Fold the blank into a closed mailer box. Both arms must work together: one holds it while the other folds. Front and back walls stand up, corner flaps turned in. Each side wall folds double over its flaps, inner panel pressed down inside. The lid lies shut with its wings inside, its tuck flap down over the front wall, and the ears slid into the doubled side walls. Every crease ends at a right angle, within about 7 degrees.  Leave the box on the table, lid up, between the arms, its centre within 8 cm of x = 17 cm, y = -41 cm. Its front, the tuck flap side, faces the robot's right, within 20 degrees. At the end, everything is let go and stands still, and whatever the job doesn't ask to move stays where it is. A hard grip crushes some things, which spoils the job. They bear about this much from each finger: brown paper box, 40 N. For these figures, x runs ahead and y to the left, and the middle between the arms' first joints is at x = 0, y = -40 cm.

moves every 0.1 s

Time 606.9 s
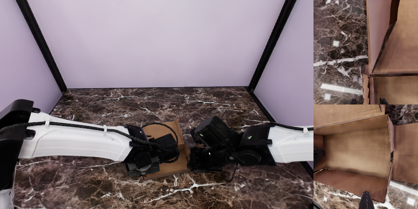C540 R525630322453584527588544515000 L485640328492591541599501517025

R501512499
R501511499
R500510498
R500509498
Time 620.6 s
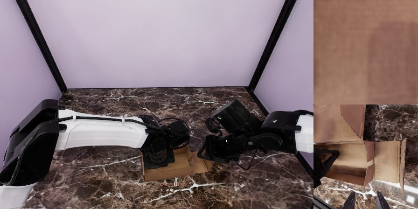C540 R537621327457585529590542510032 L502644332506596527598490514000

R519504518505500486508 L499504498
R516504515504500488500 L499504499
R513502513504500491500 L499504498
R510500511504500493500 L499504498
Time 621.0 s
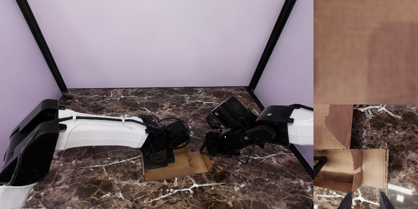C540 R541623331465588531594533511036 L502644332506596527599490514000

R508501510503500493505 L499505498
R507502509503500493505 L499504498
R507504510502500493500 L499504499
R508505511502500493500 L499504498
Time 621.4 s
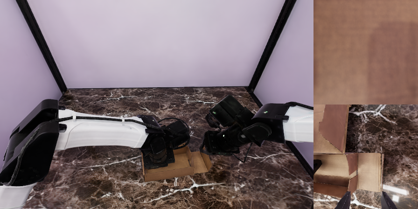C540 R542624333470590532595528512040 L502644332506596527599490514000

R507503509502500495500 L499504498
R506501506502500496500 L499504499
R504499504502500497500 L499504499
R503498503 L499504499
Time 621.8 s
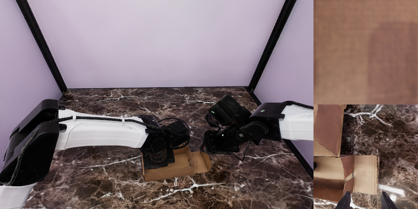C540 R543624334472590533596526512040 L502644332506596527599490514000

R503498503 L499504498
R503499502 L499504498
R502499502 L499504499
R502500501 L499504499
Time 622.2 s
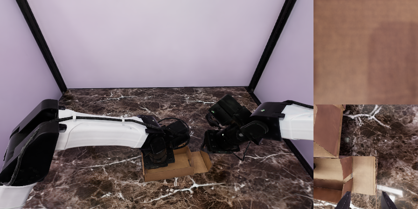C540 R543624335473590534596524512040 L502644332506596527599490514000

L499504499
L499504498
L499504498
L499504499
L499504499
L499504498
R503506501 L499504498
R507513502 L499504499
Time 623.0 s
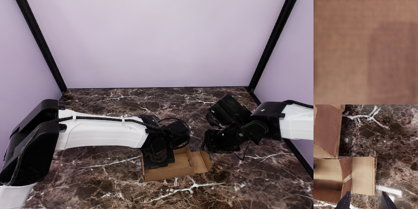C540 R544624335474590534596523512040 L502644332506596527599490514000

R507521502500499501495 L499504498
R505529500499499501495 L499504498
R499531498499498501492 L499504498
R494529498500498502492 L499504499
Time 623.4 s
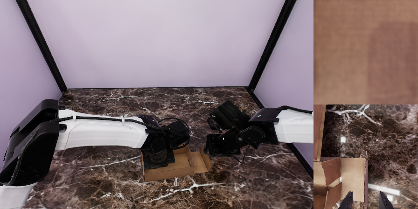C540 R547631336476591533597521511033 L502644332506596527599490514000

R493524499501498503492 L499504498
R494520499501499503492 L499504498
R495513499501499503492 L499504498
R495509499500499503492 L499504499
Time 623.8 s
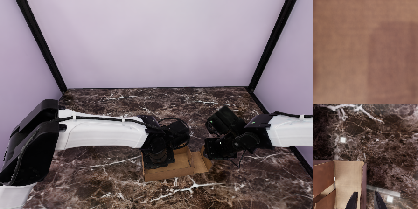C540 R546636337475591534597522512021 L502644332506596527599490514000

R497506497500499503492 L499504498
R497506496499499502492 L499504498
R498506495499499502493 L499504498
R499506495499499502494 L499504499
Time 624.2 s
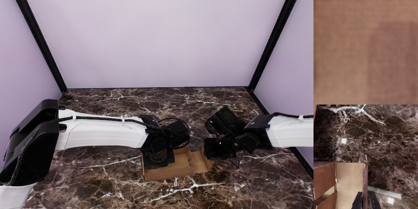C540 R545636337474590535597523512011 L502644332506596527599490514000

R499506495499499501495 L499504498
R499503497499499501495 L499504498
R498500499500500501495 L499504499
R498499500 L499504499
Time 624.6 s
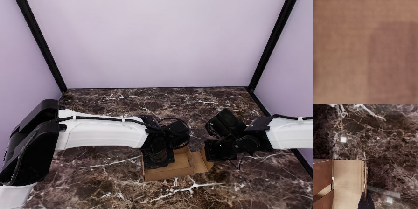C540 R546638336475591534597522513001 L502644332506596527599490514000

R498499500 L499504498
R498499500 L499504499
R498499500 L499504498
R497497500500501502506 L499504498
R497495500 L499504498
R496492500 L499504498
R496488500499501503500 L499504499
R494483500499501505500 L499504498
R492478499499501506500 L499504498
R489474499499501508500 L499504499
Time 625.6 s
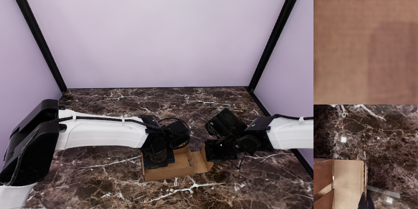C540 R546637336474590534597523513001 L502644332506596527599490514000

R486470499498501510500 L499504498
R482470499498501512500 L499504498
R479470499498501513500 L499504499
R476472499498500515500 L499504499
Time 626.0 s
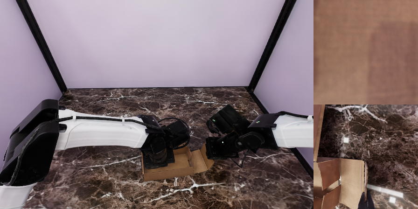C540 R545633335472590534596526512001 L501644333506596527599490514000

R473473499498500516500 L500504498
R471474499498499516500 L500504498
R471476499498499516500 L500504498
R472478499499499515500 L500504498
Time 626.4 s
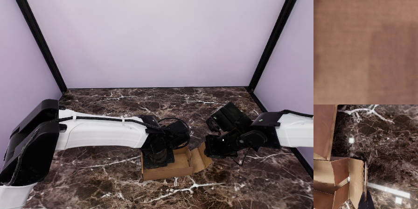C540 R543630335466588533594532510001 L501644333505596528599491514000

R472480499499498514500 L500504497
R471482499499498514500 L501504497
R475485500499498512500 L501504497
R479490500499498509500 L501504497
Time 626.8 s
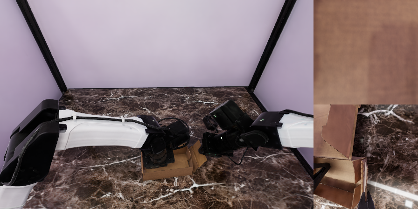C540 R537627334457584532590542510001 L501644333505596528599491514000

R486493501500499505500 L501504497
R489494502500499503500 L501504497
R491494502 L501504497
R494495502 L501504497
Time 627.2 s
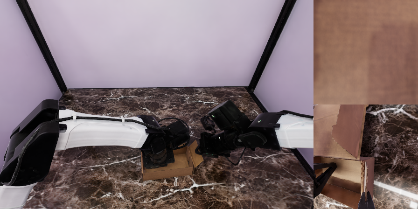C540 R534626334454583531588546510001 L501644333505596528599491514000

R496495503 L501504497
R497495503 L501504497
R497495503 L501504497
R497495503 L501504497
R497495503 L501504497
R497495502 L501504497
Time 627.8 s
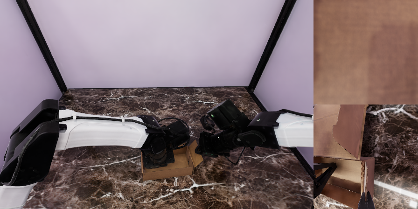C540 R534626334454583531589545510001 L501644333505596528599491514000

R497495502 L501504497
R497496502 L501504497
R497496502 L501504497
R497496502 L501504497
R497496502 L501504497
R497496502 L501504497
R498496502 L501504497
R498496502 L501504497
R498496502 L501504497
R498496502 L501504497
R498497502 L501504497
R498497502 L501504497
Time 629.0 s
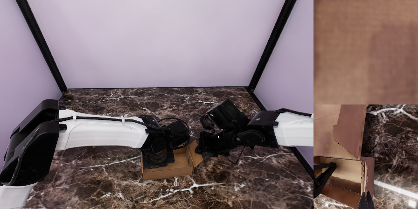C540 R534626334455584530589544510001 L501644333505596528599491514000

R498497501 L500504497
R498497501 L501504497
R499498502501501502500 L501504497
R500498502 L501504497
R501499502501502502500 L501504497
R502500502501503502500 L500504497
R502500502501503502500 L501504497
R503501502501503502500 L501504497
R503501502501504502514 L501504497
R503501502501504502506 L501504497
R504502501501504501500 L500504497
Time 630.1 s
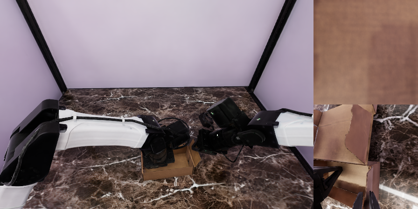C540 R532624336451581534587548511008 L501644333505596528599491514000

R510509495498503498500 L500504497
R511511494497503497500 L500504497
R509510494497502497500 L501504497
R507509493496501497508 L500504497
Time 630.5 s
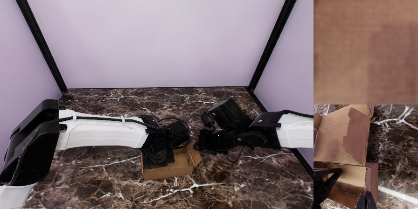C540 R533624336452580536587548509006 L501644333505596528599491514000

R505509493496500497508 L500504497
R503507493496500497513 L500504497
R502505494497500496508 L500504497
R501504494498500496512 L500504497
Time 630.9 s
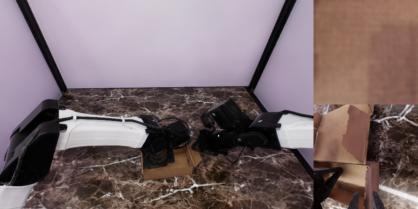C540 R532624335451580535587549508020 L501644333505596528599491514000

R500503495498499496508 L500504497
R501503497498500496505 L500504497
R503503498498500496500 L500504497
R503503499499500496500 L500504497
